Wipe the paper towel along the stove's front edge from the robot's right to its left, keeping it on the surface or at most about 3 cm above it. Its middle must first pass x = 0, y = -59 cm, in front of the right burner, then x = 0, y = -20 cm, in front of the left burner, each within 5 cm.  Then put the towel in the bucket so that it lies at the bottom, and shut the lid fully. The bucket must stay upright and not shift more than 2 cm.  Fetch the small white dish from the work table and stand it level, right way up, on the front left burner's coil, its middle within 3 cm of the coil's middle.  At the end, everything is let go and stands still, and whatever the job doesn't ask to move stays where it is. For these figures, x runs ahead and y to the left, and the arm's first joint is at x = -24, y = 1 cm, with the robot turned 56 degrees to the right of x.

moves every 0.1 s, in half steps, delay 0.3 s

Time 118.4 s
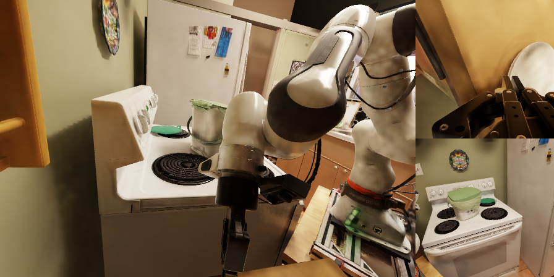C517 R518570291495576436490435424005e605456380

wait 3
R500486502
R500472504
R502438518
R501408534
R501418532
R502442524
R507472513
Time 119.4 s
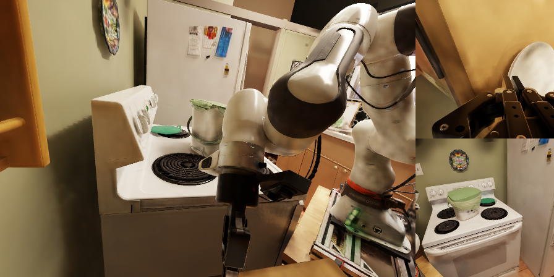C517 R518567292495576435490435424005e606455381

R510492503
R508500501
R506498499
R502494500
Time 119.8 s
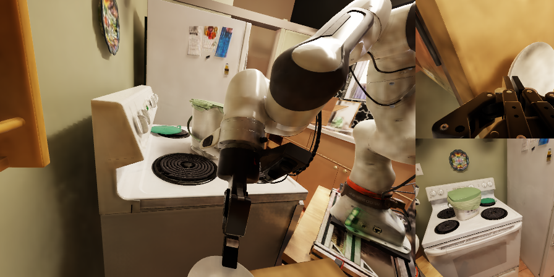C517 R517559295495576435490435424005e612451381

R502492498
R500494498
R500494500
hold
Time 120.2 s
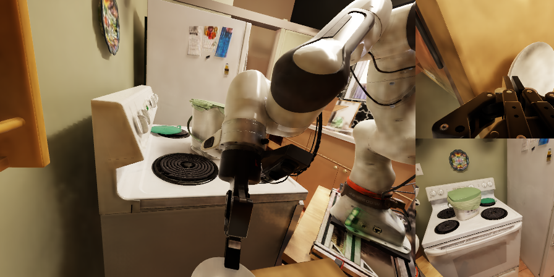C517 R518559296495576436490436424005e612451381

hold
hold
hold
hold
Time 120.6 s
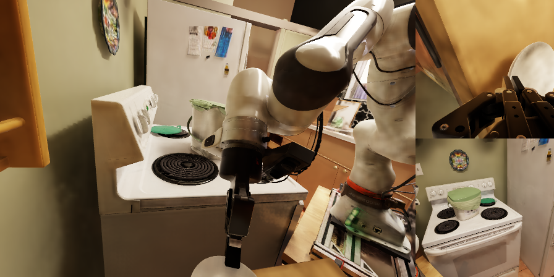C517 R518558295495576436490436424005e613450381

hold
R512496525502506498495
R523492554502512496495
R533488577504518496495
R528486566504514498495
R532484569504514498495
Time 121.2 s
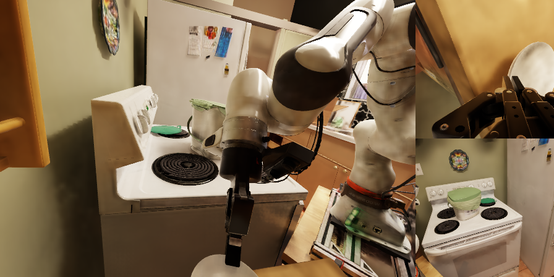C517 R519559298494577436488436424005e615449381

R537482571504516498495
R541482581504518498495
R532484565502514500495
R534482569502514500495
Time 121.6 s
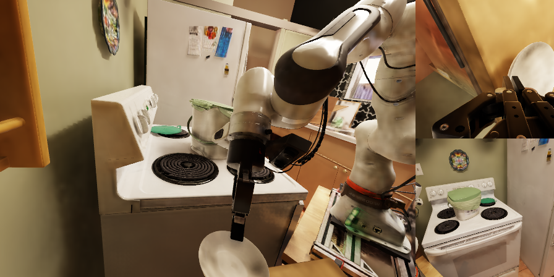C517 R522558307492578438481438424005e622446381

R535482573502514500495
R538482583502516500495
R528484566502512502495
R530482568502512502495
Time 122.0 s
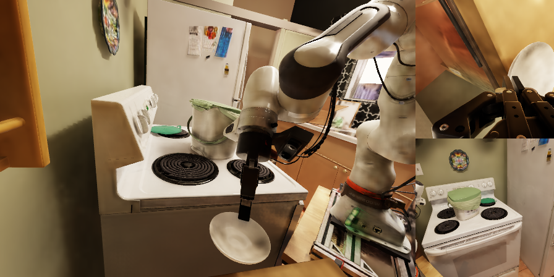C517 R527556318488579440472440425005e631442380

R534482569502514502495
R539482579500518502495
R530482562500514502495
R532482563500514502495
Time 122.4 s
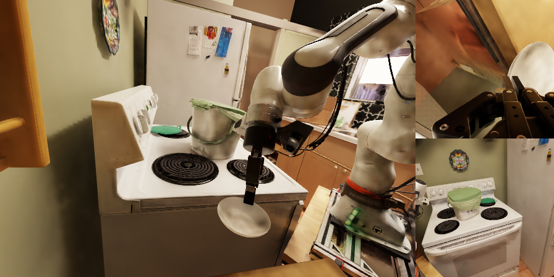C517 R532555330485581443464442427005e641440377

R534482567500514502495
R539484577500518502495
R530484560498514502495
R532484559498514502495
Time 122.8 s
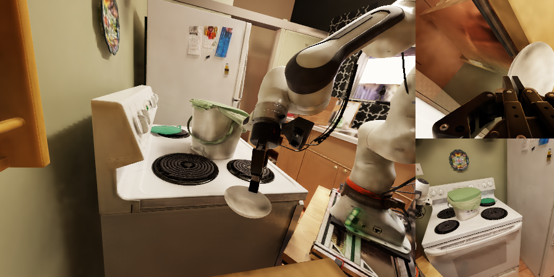C517 R537555339482582445458443429005e649439375

R534484561498516502495
R539486573498518500495
R529486556498514502495
R529486558498516502495
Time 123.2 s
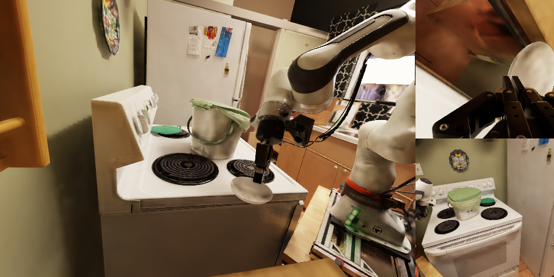C517 R543554349479582448452444432005e657439372

R532486561500516502495
R539486573498518500495
R529486556498514502495
R532486561500514502495
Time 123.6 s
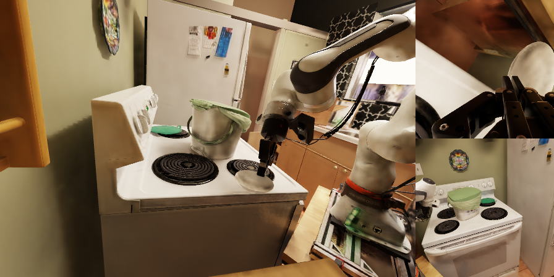C517 R548555360475583450446445436005e664440370

R534486565500516502495
R539488577500518500495
R530488560500514500495
R532488563500514500495
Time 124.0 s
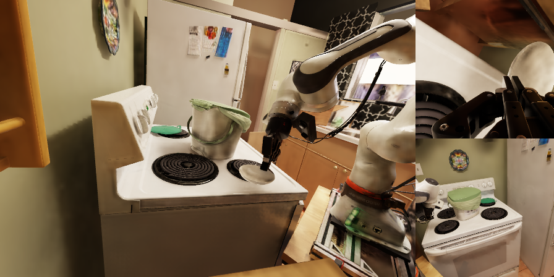C517 R553554369471583452440445442005e670442367

R534488567500514500495
R539488579500518500495
R528488560500514502495
R522496564500512502495
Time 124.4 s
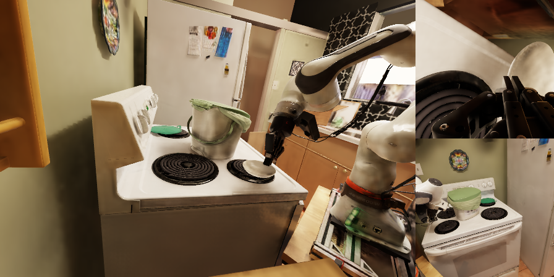C517 R559555379468583454435446447005e674443365

R514506569500512502495e484496495
R514514583500512500495e465488507
R506512566500508502495
R498520562500504502495
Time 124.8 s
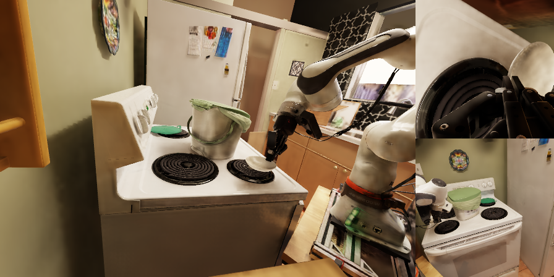C517 R564555389465583457430446453005e677445362

R489526555498502502495
R483532556
R477532558500500502495
R473528555
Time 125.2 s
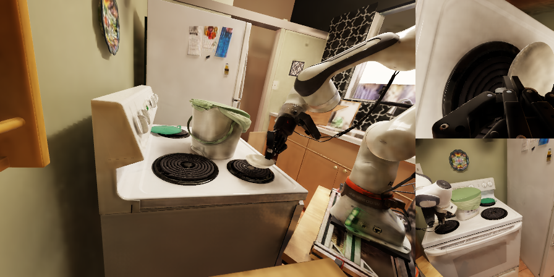C517 R567557398462583460426446459005e674444361

R470522549502500502495
R472516541
R473514533
R474516528503498506495
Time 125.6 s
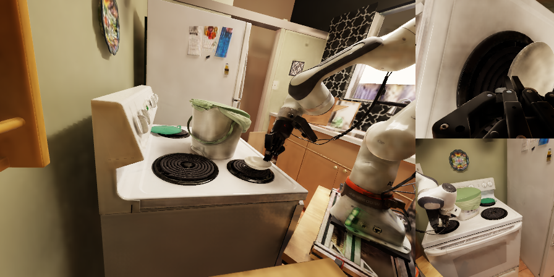C517 R568561403462583459425447461005e669442365

R476518526503498506495
R476520524503498506495
R476520522503498506495
R476514520503498506495
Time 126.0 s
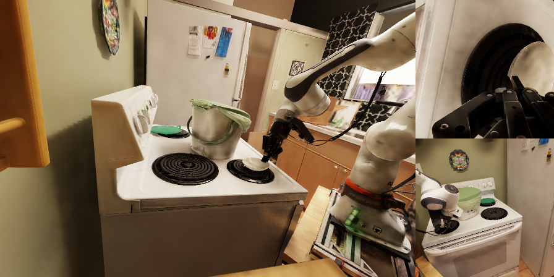C517 R567564405463583460424447461005e665441369

R474508518503498506495
R476506518503498506495
R476504518
R478504518
